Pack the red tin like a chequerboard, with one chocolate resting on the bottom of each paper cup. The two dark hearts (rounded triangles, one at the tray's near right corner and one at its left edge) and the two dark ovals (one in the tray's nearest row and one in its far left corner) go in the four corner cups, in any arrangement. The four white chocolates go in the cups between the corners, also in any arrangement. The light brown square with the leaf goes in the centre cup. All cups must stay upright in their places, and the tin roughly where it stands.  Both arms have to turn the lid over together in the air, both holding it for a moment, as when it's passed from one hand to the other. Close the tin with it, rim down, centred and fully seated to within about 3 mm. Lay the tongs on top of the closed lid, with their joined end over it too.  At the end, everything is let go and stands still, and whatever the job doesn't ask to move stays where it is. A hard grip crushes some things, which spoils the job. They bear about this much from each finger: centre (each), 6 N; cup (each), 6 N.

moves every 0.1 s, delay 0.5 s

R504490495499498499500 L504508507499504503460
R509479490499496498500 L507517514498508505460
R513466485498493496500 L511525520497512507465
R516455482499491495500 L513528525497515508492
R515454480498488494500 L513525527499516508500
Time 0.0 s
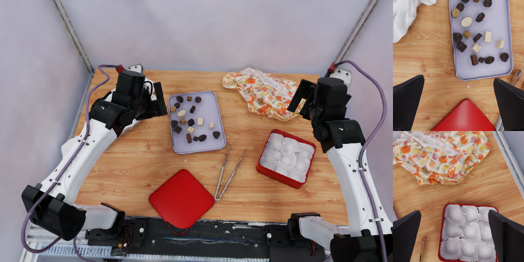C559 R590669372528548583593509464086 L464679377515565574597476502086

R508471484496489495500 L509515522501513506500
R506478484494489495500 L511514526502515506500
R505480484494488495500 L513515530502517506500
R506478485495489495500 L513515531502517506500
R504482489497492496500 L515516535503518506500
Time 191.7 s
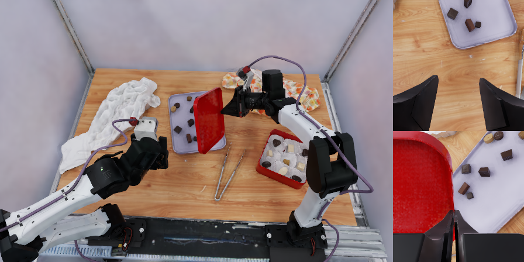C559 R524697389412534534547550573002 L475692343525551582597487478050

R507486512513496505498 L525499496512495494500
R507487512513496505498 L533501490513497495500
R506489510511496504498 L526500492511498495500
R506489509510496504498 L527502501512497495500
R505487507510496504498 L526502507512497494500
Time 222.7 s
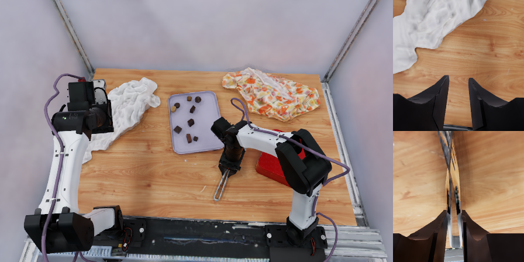C559 R529743344499600501591501460017 L427688367496577564600500507023

R533432512505518504490
R546434511500524501490
R550451508497524500490
R550467503495522499490
R548477500494519499490
R531483498496513500490
R530485501498512500490
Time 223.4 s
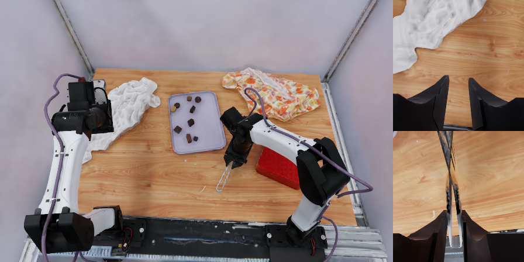C559 R536725350493599511585512449017 L427688367496577564600500507023

R532486503500512501490
R539487506500514501490
R533488505500511501490
R533489504500510500490
R533490504500510500490
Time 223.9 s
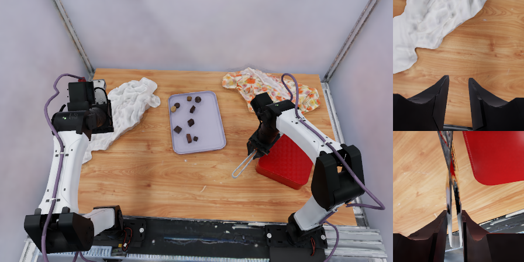C559 R554719352498600506571505430017 L427688367496577564600500507023

R540490506500512500490
R533490506500510500490
R533490507500509500490
R533492507499509500490
R540494508498511500490
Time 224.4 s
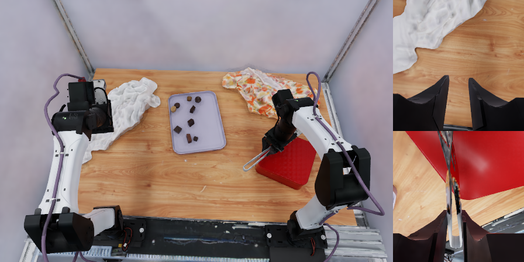C559 R566718355498600504559504419017 L427688367496577564600500507023

R533497505497510500490
R529503504497509500490
R524506503497508500490
R525507504497509500490
R522511505498507499490
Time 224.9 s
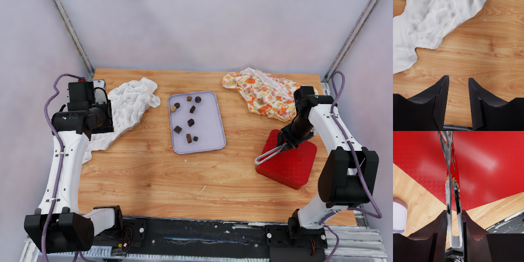C559 R582716358499600505544505410017 L427688367496577564600500507023

R515511506500504499490
R508511506
R505511504
R504512501
R502513499
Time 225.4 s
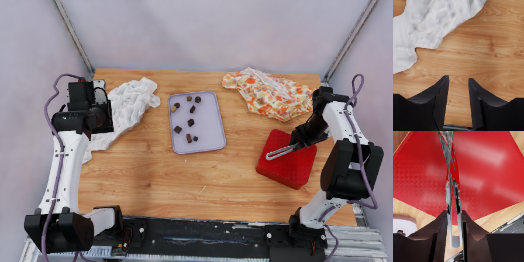C559 R593720359499600500532500405017 L427688367496577564600500507023

R502513499
R502514498
R502514499
R502511498
R502507499
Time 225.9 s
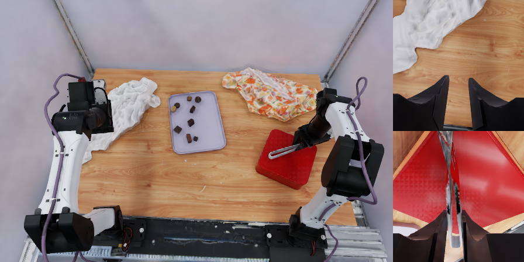C559 R594723360499600501531502405017 L427688367496577564600500507023

R502504498
R502504498
R502504498
R502504497
R501503497
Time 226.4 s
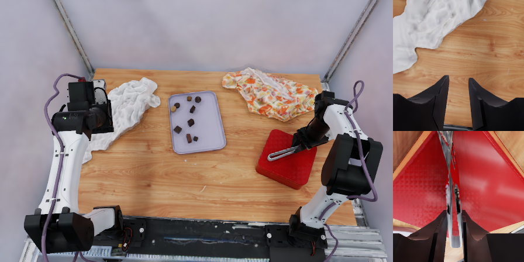C559 R594726360499600501531502405017 L427688367496577564600500507023

R501502497
R502501499
hold
hold
hold
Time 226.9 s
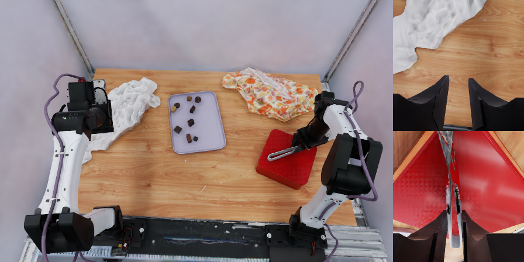C559 R594727360499600502532502405017 L427688367496577564600500507023

hold
hold
R500499500500500500540
R500499500500500500540
R500499500500500500540
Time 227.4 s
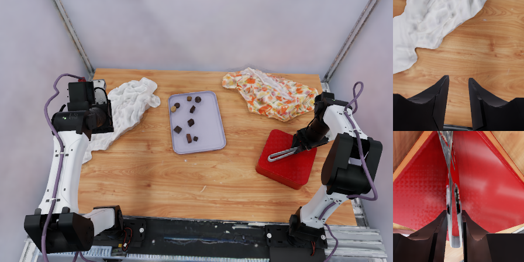C559 R595727360500600501531501405017 L427688367496577564600500507023

R499499500500500500514
R499499500500500500511
R500499500500500500505
hold
hold
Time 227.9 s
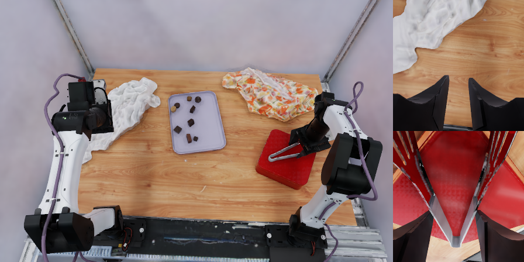C559 R595727360500600501531501405057 L427688367496577564600500507023

hold
R500486502506500499500
R500473503511500498500
R499458492511500498500
R497446479510500498500
R494445459503500500500
R492449445495500501500
R491454439490499503500
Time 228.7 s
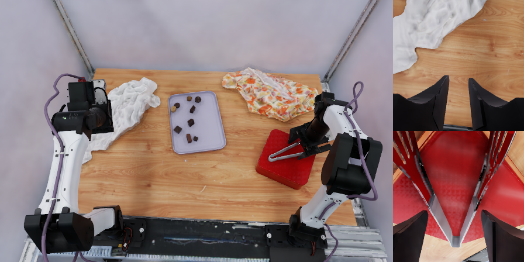C559 R595726360500600502531502405068 L427688367496577564600500507023

R490456437488499503500
R492469453491499503500
R494481468493499502500
R496491483496499501500
R498495492
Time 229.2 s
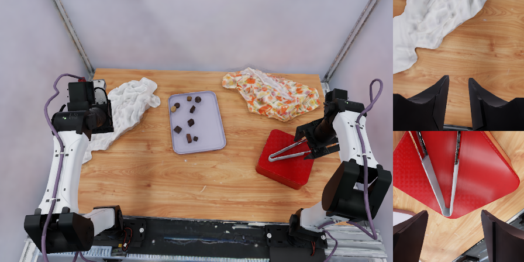C559 R593708350502600509531508405068 L427688367496577564600500507023

R499496496
R499496497
R500496499
R500497499
R500497500
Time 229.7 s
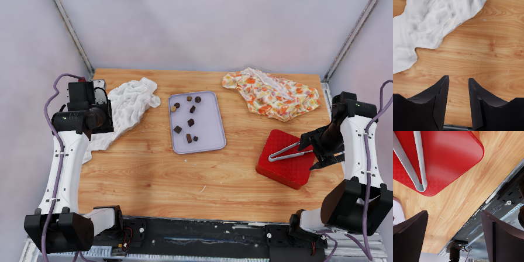C559 R591701339500600501531501405068 L427688367496577564600500507023

hold
hold
hold
hold
hold
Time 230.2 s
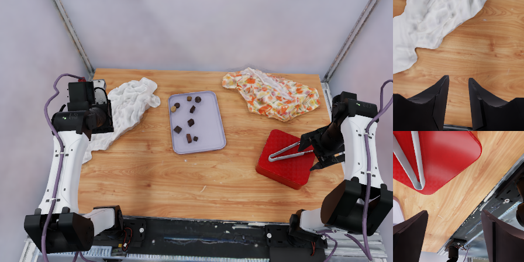C559 R591700338500600501532501405068 L427688367496577564600500507023

hold
hold
hold
hold
hold
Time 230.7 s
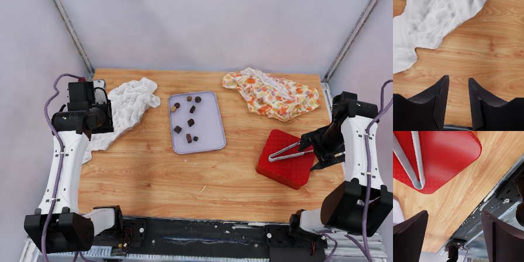C559 R591700338500600501532501405068 L427688367496577564600500507023

hold
hold
hold
hold
hold
